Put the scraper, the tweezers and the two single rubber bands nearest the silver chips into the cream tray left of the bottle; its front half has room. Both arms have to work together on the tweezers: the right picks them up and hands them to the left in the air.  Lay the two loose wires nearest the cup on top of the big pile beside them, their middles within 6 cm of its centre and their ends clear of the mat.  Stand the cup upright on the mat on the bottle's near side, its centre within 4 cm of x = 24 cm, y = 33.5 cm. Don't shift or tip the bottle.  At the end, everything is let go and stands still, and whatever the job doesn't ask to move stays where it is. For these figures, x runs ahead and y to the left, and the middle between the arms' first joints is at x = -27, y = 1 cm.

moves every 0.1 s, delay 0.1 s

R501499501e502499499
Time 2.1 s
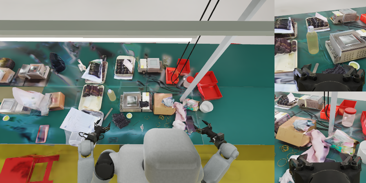C564 R627784317471560575593499537090e592762195 L432780320524556579595501470090e428739175

R502498504500499497500e508495497
R504496508500497493500e516489494
R503493513500495491500e525483493
R501491517500494489500e533477492
R497491521501492487500e539471492
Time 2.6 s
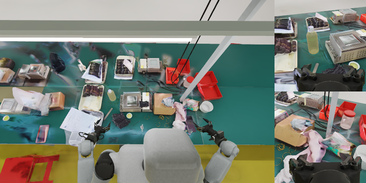C564 R629782323475562574590488541090e600756193 L432780320524556579595501470090e428739175

R490491525501490486500e544464493
R482494527500489487500e549458497
R472496528500487488500e552453503
R462501526501485489500e552449509
R451508523500484491500e551446516
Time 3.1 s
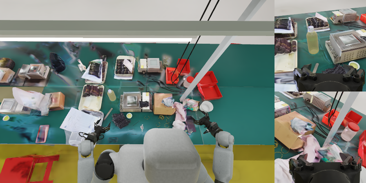C564 R618778339475564572575466557090e624734195 L432780320524556579595501470090e428739175

R441516517499485494500e550444525
R432522510498485496500e547443533
R427530498496485499500e543446542
R424534488495486501500e538449550
R425539477493488503500e531455556
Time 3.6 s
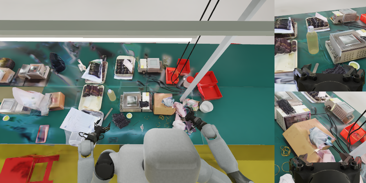C564 R590786343463565566562464570090e643712209 L432780320524556579595501470090e428739175

R426542467491489504500e525462562
R432543458489492504500e519469566
R439542450488494504500e513476566
R445541443488495504500e507484565
R454539440487496503500e502491563
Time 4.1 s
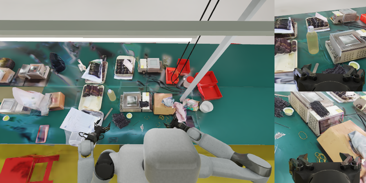C564 R558807323452572551557482580090e652697241 L432780320524556579595501470090e428739175

R461536438487497502500e498498558
R469530442488498501500e494502554
R476525445488498500500e492504547
R482519452490498500500e492506539
R487515460492499499500e492507531
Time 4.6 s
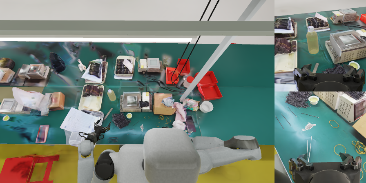C564 R547819300451579537557496582090e651697262 L432780320524556579595501470090e428739175

R492511470494499499500e493506523
R494506480496499500500e496504513
R498503491e498502506
R499501497
hold
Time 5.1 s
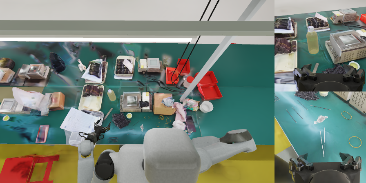C564 R545822292452581533556500583090e648698269 L432780320524556579595501470090e428739175

hold
hold
R498501500500500500460
R497502502500500500460
R496502503500500500460
R497503504501500500460
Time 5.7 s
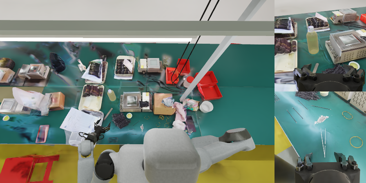C564 R544822292452581533557501582050e648699272 L432780320524556579595501470090e428739175

R496503503501499500468
R497504503500499500481
R497503504500500500493
R497502504
R497503503
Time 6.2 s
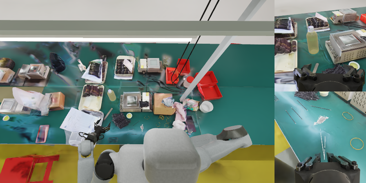C564 R542824293452581533557501582019e646701276 L432780320524556579595501470090e428739175

R497504503
R497504503
R497504503
R497504504
R497504504
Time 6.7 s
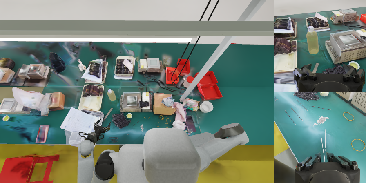C564 R541826295452581533557501582019e644703280 L432780320524556579595501470090e428739175

R497504504
R497504503
R497504503
R498503503
R499503502
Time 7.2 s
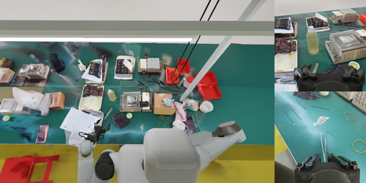C564 R540827295452581533556501583019e643704282 L432780320524556579595501470090e428739175

R499504502
R499505502
R499506502
R500505502
R500504501
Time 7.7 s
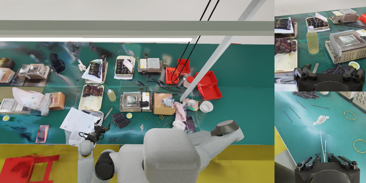C564 R539829296452581533556500583019e641706284 L432780320524556579595501470090e428739175

R500503502
R500503502
R500503502
R500503501
R500503501
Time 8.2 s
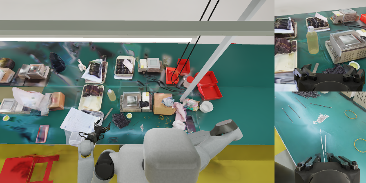C564 R539831296451581533556501583019e641707285 L432780320524556579595501470090e428739175

R500503501
R500504501
R500500500
R500500500
hold
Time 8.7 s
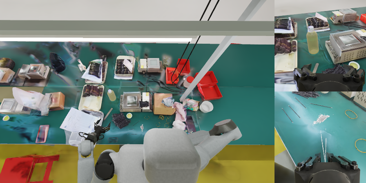C564 R539831296451581533556500583019e640707286 L432780320524556579595501470090e428739175

hold
hold
R500501502500500500482
R500501503500499500482
R500501503500499500489
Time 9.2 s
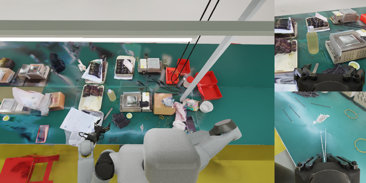C564 R539831296451581532556501583003e640707286 L432780320524556579595501470090e428739175

R501500503
R500491505
R500483507
R497475512
R497473515
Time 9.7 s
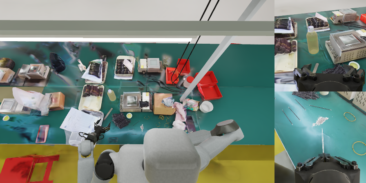C564 R539825299452582531556501583003e642704284 L432780320524556579595501470090e428739175

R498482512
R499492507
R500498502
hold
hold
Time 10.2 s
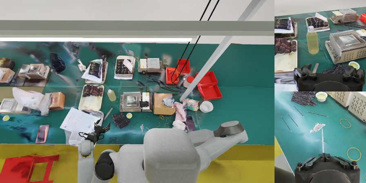C564 R538822301451581532556500583003e642700283 L432780320524556579595501470090e426739177

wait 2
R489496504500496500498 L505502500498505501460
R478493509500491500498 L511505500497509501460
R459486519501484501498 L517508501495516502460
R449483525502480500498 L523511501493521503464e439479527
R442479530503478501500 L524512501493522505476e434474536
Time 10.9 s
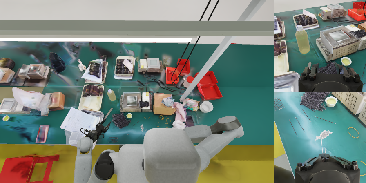C564 R522817307445582519535502593000e633697296 L440783321541563566585501447031e410734186

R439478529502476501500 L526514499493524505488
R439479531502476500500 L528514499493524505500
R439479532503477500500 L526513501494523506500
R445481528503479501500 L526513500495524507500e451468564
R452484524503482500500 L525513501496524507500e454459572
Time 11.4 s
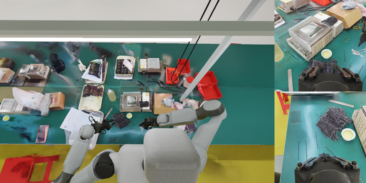C564 R497808318441581498500502600000e615691314 L453789321556573540557501418024e386719212

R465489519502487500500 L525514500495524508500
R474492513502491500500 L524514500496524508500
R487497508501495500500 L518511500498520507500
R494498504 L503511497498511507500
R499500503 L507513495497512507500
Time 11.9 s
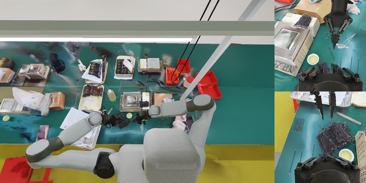C564 R487805323442581491486501599000e603687321 L465794321556581514522501403024e374683258

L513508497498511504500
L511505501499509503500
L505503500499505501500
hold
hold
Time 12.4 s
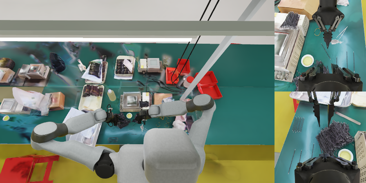C564 R486805323442581491486500599000e605688320 L468796321555583507512500401024e379674272

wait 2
R510503495500504500522
R521507490500508500522
R541515478499513500519
R553519472499517500506
R560521467497520499500
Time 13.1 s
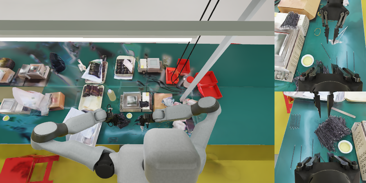C564 R499809319441581503502498600022e615691313 L468796321555583507512500401024e379674273

R560520467497521500500
R561521467498520500500
R562522466498521500500
R555519469497519500500
R549518470497517500500
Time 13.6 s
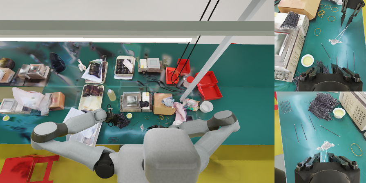C564 R529819304445580524538499593022e637697292 L468796321555583507512500401024e379674273

R536513480498513499500
R527510483498509499500
R512504492499504500500
R506503494
R501500498
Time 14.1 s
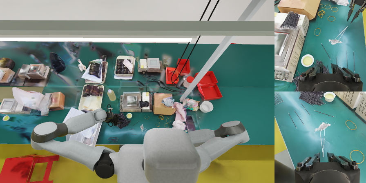C564 R538822299448581528547500588022e644699281 L468796321555583507512500401024e379674273

R501500498
R501500498
R501500498
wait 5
R493505503
R487508507
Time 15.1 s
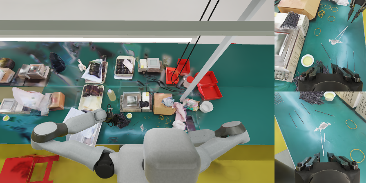C564 R538823299449581527548501588022e643699282 L468796321555583507512500401024e379674273

R489506506
R491507505
R492509505
R492509505
R493508504
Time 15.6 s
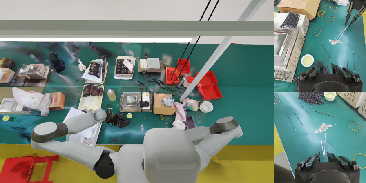C564 R533827301449581527547501588022e639703289 L468796321555583507512500401024e379674273

R495506504
R497505503
R498505502
R499506502
R498506503
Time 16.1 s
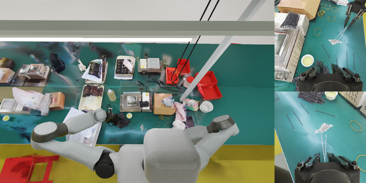C564 R532829302448581527547501588022e637705292 L468796321555583507512500401024e379674273

R499505503
R499503502
R500503502
R499502502
R499501502
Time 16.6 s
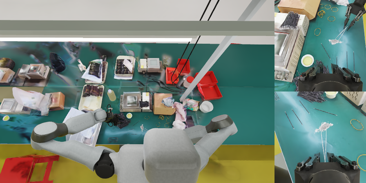C564 R531831302449581527547501588022e636707293 L468796321555583507512500401024e379674273

R499500502
R500500502
R500500502
hold
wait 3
R499501501500500500479
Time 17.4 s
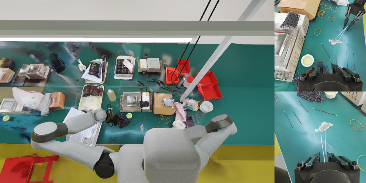C564 R531831302449581527547500588018e636707293 L468796321555583507512500401024e379674273

R498502501500500500479
R499501500500500500487
hold
R500492502
R500484505
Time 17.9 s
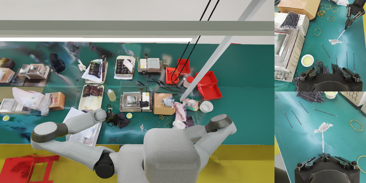C564 R531830303449581527547500588003e636705293 L468796321555583507512500401024e379674273

R498476511
R498473514
R498481511
R499492505
hold
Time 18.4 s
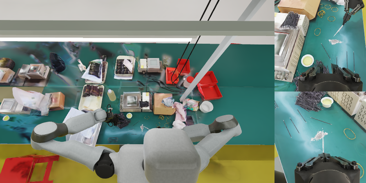C564 R530822307449581528547500588003e637700292 L468796321555583507512500401024e379674273

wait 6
R491497503500497500498
R482493506500493500498
R466486514501487501498
R457483519501483500498
R449479524502480500498
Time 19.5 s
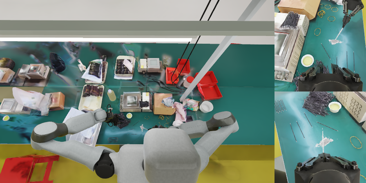C564 R517817310445582515529502596003e629697301 L468796321555583507512500401024e379674273

R445478525503479501498 L499500500
R446478526503479501498
R447479524502479500498
R453481522502482500498
R459484519502485501498
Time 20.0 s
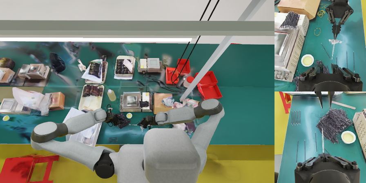C564 R493808320442581496495502600003e612690316 L468796321555583507512500401024e379674272

R471490514502490500498
R479492512502493500498
R489496505501496500498
R495498504
R498499502
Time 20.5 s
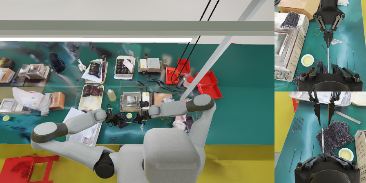C564 R487805323443581492487501599003e603687321 L468796321555583507512500401024e379674272

R498499502
R498499502
R498499502
R499500502
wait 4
L506508500
L511514501
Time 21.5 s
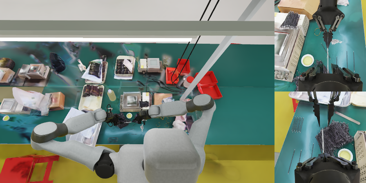C564 R486805323442581492486500599003e603687321 L469797321555583507512501401024e379675274

L509512499
L508510500
L508509501
L508509500500501500500
L506507500
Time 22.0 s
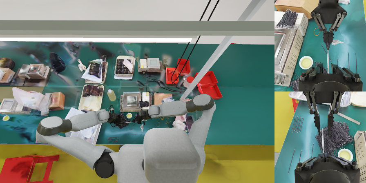C564 R486805323442581492486500599003e603687321 L473803322555583507511501401024e382676281

L505506500
L504505500
L504504500
L504504500
L504504500
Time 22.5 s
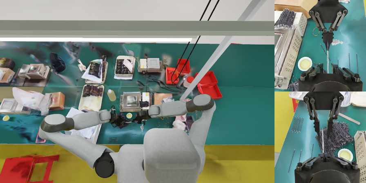C564 R486805323442581492486500599003e603687321 L475805321555583507511501401024e384677285

L503503500
L502501500500500500476
L501501501500500500476
L501501500500500500486
hold
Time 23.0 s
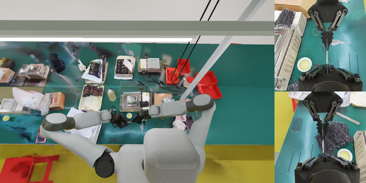C564 R486805324442581492487500599003e603687321 L475806322555583507511501401004e384677286

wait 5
R499499499500500500530
R499499499500500500530
R500499500500500500524
R501500502500500500508
hold
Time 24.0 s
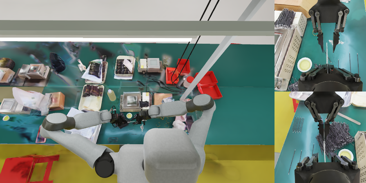C564 R486805323442581491486500599031e603687321 L475806322555583507511501401004e384678286

R501500502
R500500502
hold
R508492502 L491505504500496500497
R515483502 L482510509500492500497
R533477502500503501500 L465512516500485500497
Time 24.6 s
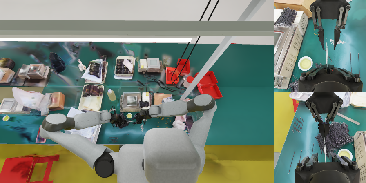C564 R489802324442581492486500599032e608685318 L472808323554583510516501401004e382679282

R546475501500507501500 L453510522501480499497
R559483500500511501500 L445506528501477499497
R563490498500513501500 L444502530501477499497
R566495497499514502500 L444499534501477499497
R565495498500514502500 L445500535501476500497
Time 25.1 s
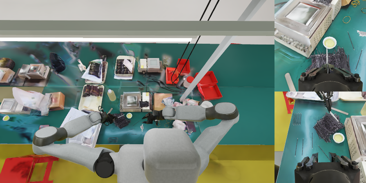C564 R516795323440580502502500600032e631681296 L447810336548582530553500415004e375685266

R565495498500515502500 L445500537501476501497
R563494497499515503500 L447499538500476500497
R563494498500515503500 L447498540501476500497
R563494500501516503500 L446500540501477501497
R560492501501516504500 L447501539499477501497
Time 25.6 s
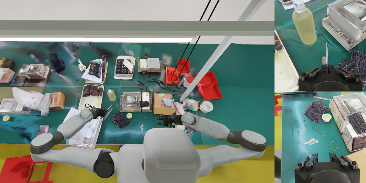C564 R550794320442580514524500597032e649691254 L420810355531582548584500446004e374688261

R557490504501517505500 L447500540499477502497
R553491506502516505500 L448502540500477502497
R549495502501514503500 L449505539500477501497
R536499499500510501500 L458519532500482501497
R526499499500506501500 L467532526500487502497
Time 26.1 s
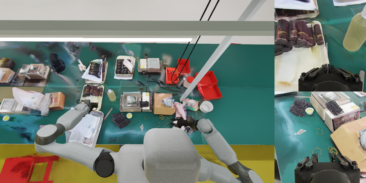C564 R575791320443577529545500589032e646713214 L396815376509583556599500485004e378688274

R513500498e498495491 L479538511499493502497
R506501499e501493497 L488534505499497501497
R500501498 L494526501
L496518501
L497510501501500501523
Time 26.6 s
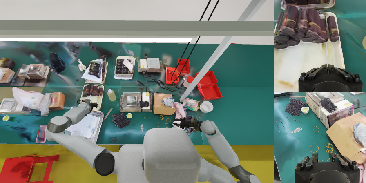C564 R577791320443577530547500588032e645713211 L392828378505584555599501489004e382693285

L498506500501500501523
L498502501500500500518
hold
L498499501
hold
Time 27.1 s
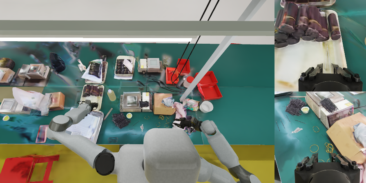C564 R577791320443577530546500589032e645713211 L392830378505583555599501489026e382693285

hold
L500490499
L501479499
L512469491498504501500
L523465483495508501500
L538478474493513500509
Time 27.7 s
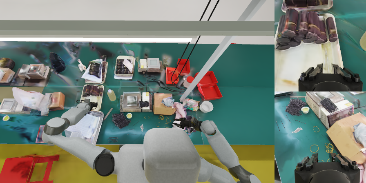C564 R577791320443577530546500589032e645713211 L395819373507586551599502484026e380689281

L546492467492517501509
L548504460490518502506
L546507462490517503500
L540510468492514503500
L533511473494512503500
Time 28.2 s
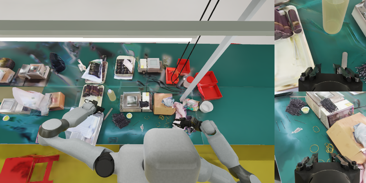C564 R577791320443577530546500589032e645713211 L418820355515593533589501455034e380684280

L522512480495509502500
L515510486496506501500
L506506493498503501500
L502502496e504496506
Le503496504
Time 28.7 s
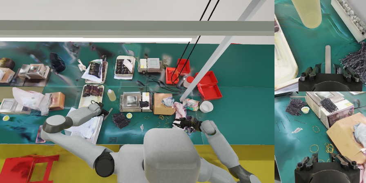C564 R577791320443577530546500589032e645713211 L423823351516595527586501448034e382683284

hold
hold
hold
L504504506
L508508512
L508510513
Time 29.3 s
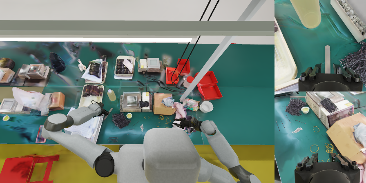C564 R577791320443577530546500589032e645713211 L425824353516595527585500448034e384683287

L505510511
L504509508
L503507507
L501507504
L500506502
